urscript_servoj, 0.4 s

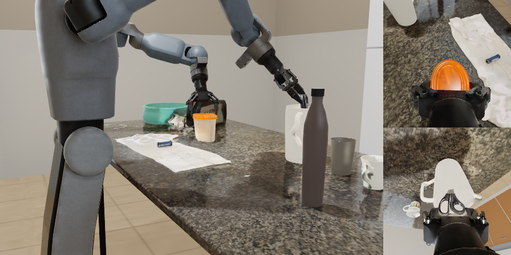R joints -119 -68 70 85 2 -25 -63, 652 -282 203, 45 -49 -74, 80 59 10, 74. L joints 149 47 -103 -68 -40 -2 73, 529 159 93, -15 -52 -84, -96 27 0, 97. Camera -231 -1257 331, 44 88 -17, 90 -44 0
servoj([-2.0821, -1.1912, 1.2224, 1.4755, 0.0358, -0.4311, -1.0918]) # right
rq_move(73) # right
servoj([2.5929, 0.8137, -1.7947, -1.1785, -0.6961, -0.0264, 1.2721]) # left
rq_move(14) # left

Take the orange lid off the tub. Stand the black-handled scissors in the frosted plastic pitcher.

servoj([-2.0909, -1.1969, 1.2215, 1.4587, 0.0383, -0.4272, -1.0946]) # right
rq_move(28) # right
rq_move(60) # left
